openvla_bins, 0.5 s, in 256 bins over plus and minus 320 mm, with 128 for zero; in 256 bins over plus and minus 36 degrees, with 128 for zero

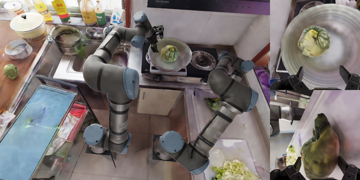R 669 86 1127, -48 88 7, 27 6 96, 88. L 167 -322 1093, 45 31 84, -2 94 -34, 87. Camera 1055, 2 -51 -86

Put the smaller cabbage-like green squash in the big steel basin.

124 128 117 128 128 128 255 128 128 128 128 128 128 254
